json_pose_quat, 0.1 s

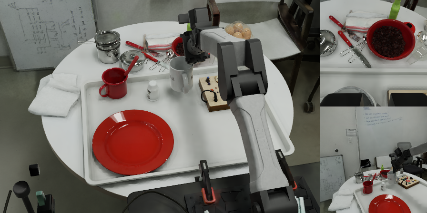R 646 -6 142, 70 -1 -72, 0 -100 1, 6. Camera -277 288 947, 67 -13 -73, -20 -98 0
{"arm": {"position": [0.646, -0.006, 0.142], "rotation": [0.006, 0.926, 0.001, 0.377], "gripper": 0.006}}

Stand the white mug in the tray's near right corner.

{"arm": {"position": [0.664, -0.005, 0.215], "rotation": [0.000, 0.899, 0.002, 0.437], "gripper": 0.000}}
